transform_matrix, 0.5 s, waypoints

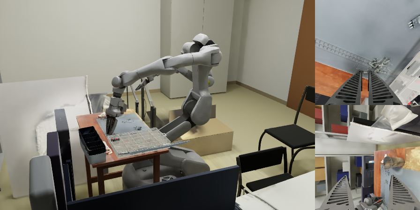R 431 -244 241, 93 1 -38, -38 -3 -93, 119. L 689 92 14, 29 16 -94, -48 88 0, 17. Camera 949 1755 809, -32 -88 -34, -94 34 0
right matrix: 0.021 -0.376 0.926 0.431 -1.000 -0.027 0.012 -0.244 0.020 -0.926 -0.376 0.241; gripper: 0.119
left matrix: -0.827 -0.479 0.294 0.689 -0.451 0.878 0.163 0.092 -0.336 0.002 -0.942 0.014; gripper: 0.017

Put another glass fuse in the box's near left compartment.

left matrix: -0.784 -0.563 0.261 0.687 -0.539 0.826 0.165 0.094 -0.308 -0.011 -0.951 0.051; gripper: 0.002
